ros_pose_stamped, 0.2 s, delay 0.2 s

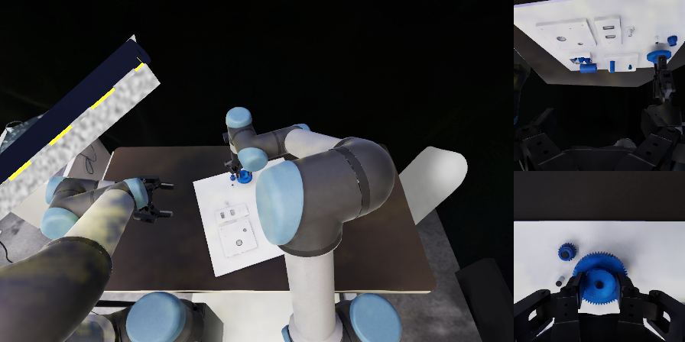R 514 75 63, 0 0 -100, 32 -95 0, 31. L 320 281 201, 14 -90 -42, 99 16 0, 85. Camera -87 9 934, 57 2 -82, 1 -100 -1
right_pose: {position: {x: 0.5141, y: 0.0751, z: 0.0626}, orientation: {x: 0.987, y: 0.163, z: -0.002, w: 0.001}}
right_gripper: {position: 0.0312}
left_pose: {position: {x: 0.3198, y: 0.2807, z: 0.2007}, orientation: {x: 0.547, y: 0.641, z: -0.350, w: 0.408}}
left_gripper: {position: 0.0847}

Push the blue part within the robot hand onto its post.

right_pose: {position: {x: 0.4842, y: 0.1201, z: 0.0633}, orientation: {x: 0.987, y: 0.164, z: -0.002, w: 0.001}}
right_gripper: {position: 0.0000}
left_pose: {position: {x: 0.3196, y: 0.2806, z: 0.2006}, orientation: {x: 0.547, y: 0.641, z: -0.350, w: 0.409}}
left_gripper: {position: 0.0848}
